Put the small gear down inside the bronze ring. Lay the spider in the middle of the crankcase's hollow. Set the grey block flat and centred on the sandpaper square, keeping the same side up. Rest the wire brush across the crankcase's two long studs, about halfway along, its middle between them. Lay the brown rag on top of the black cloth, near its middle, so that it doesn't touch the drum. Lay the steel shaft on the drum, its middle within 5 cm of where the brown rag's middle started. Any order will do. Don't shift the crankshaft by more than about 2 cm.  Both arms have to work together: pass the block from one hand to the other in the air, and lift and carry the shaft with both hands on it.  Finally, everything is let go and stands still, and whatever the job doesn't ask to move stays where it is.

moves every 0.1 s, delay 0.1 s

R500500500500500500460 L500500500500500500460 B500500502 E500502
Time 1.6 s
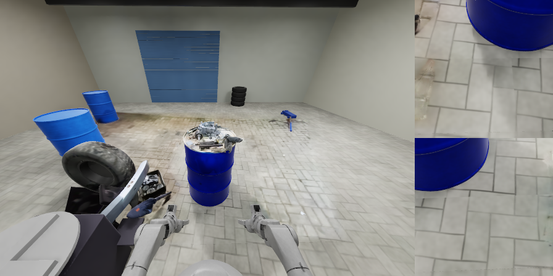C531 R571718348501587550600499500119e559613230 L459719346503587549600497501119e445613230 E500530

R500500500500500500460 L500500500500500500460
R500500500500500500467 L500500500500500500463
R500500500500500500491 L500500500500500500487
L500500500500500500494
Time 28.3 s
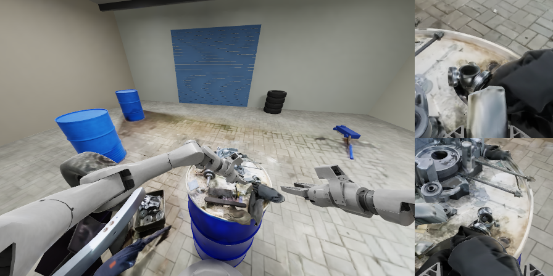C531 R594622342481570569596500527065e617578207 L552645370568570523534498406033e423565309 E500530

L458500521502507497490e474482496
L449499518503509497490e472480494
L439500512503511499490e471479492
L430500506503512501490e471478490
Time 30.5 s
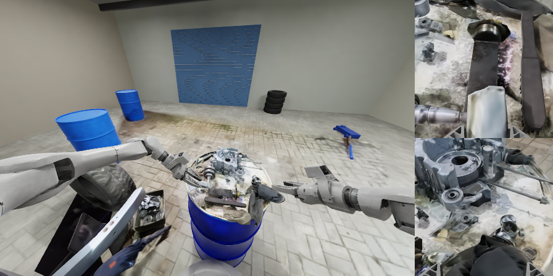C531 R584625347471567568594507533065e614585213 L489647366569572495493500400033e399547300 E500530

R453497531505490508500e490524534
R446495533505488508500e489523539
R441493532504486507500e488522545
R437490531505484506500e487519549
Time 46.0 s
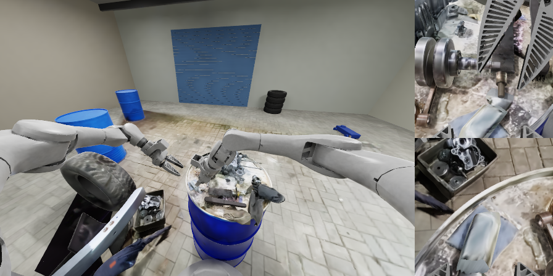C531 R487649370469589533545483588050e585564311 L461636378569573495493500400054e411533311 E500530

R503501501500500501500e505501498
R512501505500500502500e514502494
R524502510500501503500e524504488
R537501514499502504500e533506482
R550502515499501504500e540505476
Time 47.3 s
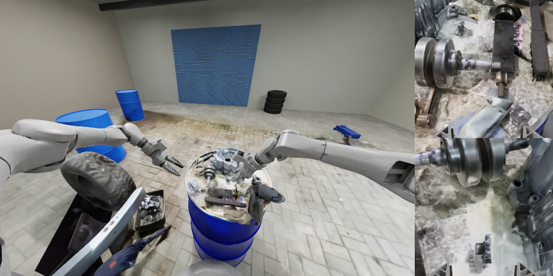C531 R540649378468588534545483588050e618564288 L461636378569572495493500400054e411533311 E500530

R504500499
hold
hold
hold
hold
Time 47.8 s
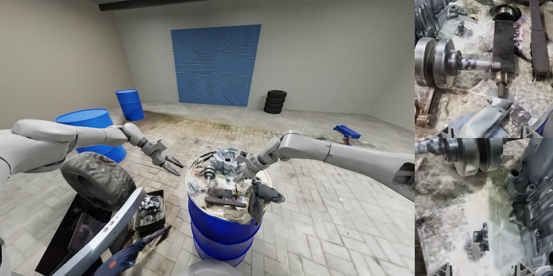C531 R543649377468589534545483588050e619564286 L461636378569572495493500400054e411533311 E500530

hold
R497505502
R494509504500499500500
R492512505
R492514503
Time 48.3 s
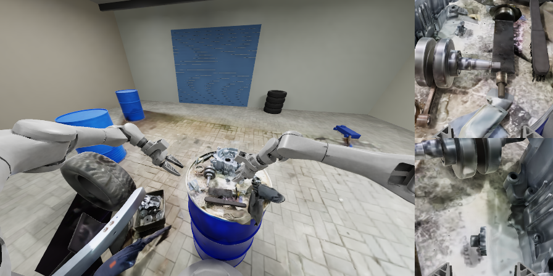C531 R541651379468588534544482588050e617565287 L461636378569572495493500400054e411533311 E500530

R492515504499499499500
R492515504
R493511503
R494511503500499500500
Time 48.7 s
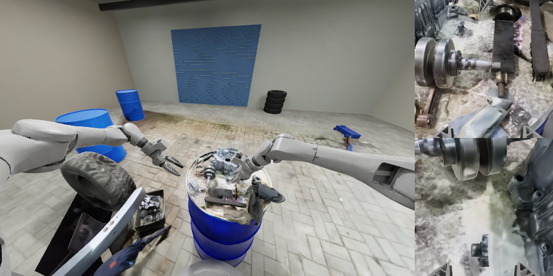C531 R538655381468589533543482588050e614567290 L461636378569572495493500400054e411533311 E500530

R493513503
R492514503499499500500
R492514504
R492514504499498500500
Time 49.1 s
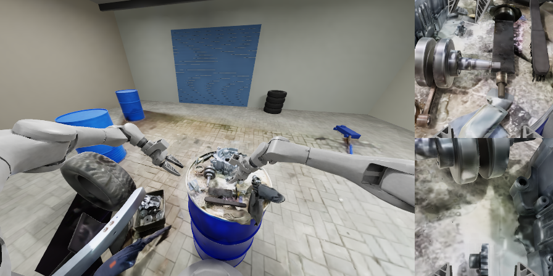C531 R536659383468589533543482589050e612569291 L461636378569572495493500400054e411533311 E500530

R492514503
R495509502
R496506500
R498506499
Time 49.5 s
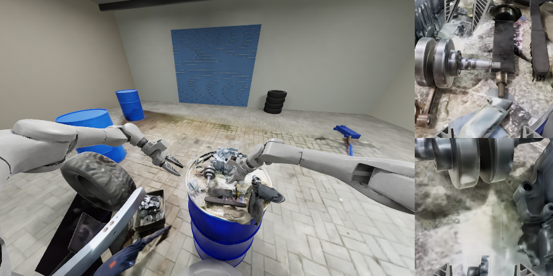C531 R533663385467589532541483589050e609571293 L461636378569572495493500400054e411533311 E500530

R498507500
R498507500
R499505499500500500494
R500503499500500500494
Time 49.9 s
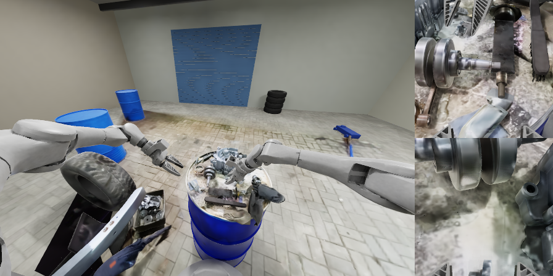C531 R532664385466589532541483590047e608571294 L461636378569572495493500400054e411533311 E500530

R501503499500500499488
R501502500500500499488
R502502500500500499488
R503501500500500500488
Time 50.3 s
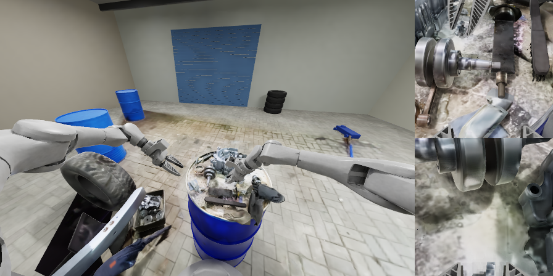C531 R531665385466589532541483590030e608572294 L461636378569572495493500400054e411533311 E500530

R502501500500500500488
R500500500500500500488
R499500500500500500490
R500500500500500500490
